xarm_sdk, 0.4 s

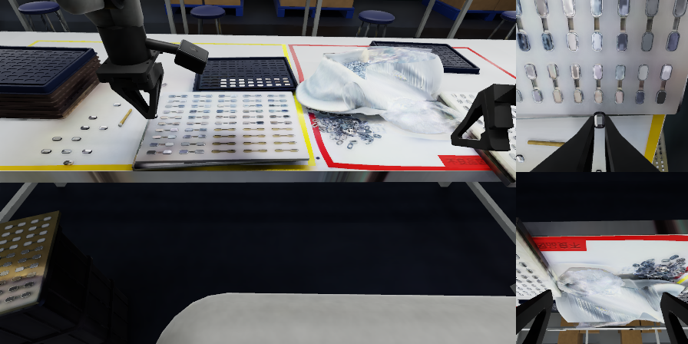R 321 -246 107, 56 3 -83, -1 100 3, 89. L 437 239 63, 1 -1 -100, -100 -5 -1, 8. Base. Camera 62 59 302, 70 -1 -71, 0 -100 2
right.set_servo_cartesian([320.7, -245.6, 106.9, 178.2, 34.0, 179.4])
right.set_gripper_position(844)
left.set_servo_cartesian([437.5, 239.4, 62.6, -179.4, -0.4, -87.3])
left.set_gripper_position(80)
base.move(0.0, 0.0, 0.0)

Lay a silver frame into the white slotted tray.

right.set_servo_cartesian([320.7, -245.6, 106.8, 178.1, 34.1, 179.3])
right.set_gripper_position(842)
left.set_servo_cartesian([432.8, 180.2, 57.9, -180.8, -0.3, -87.5])
left.set_gripper_position(71)
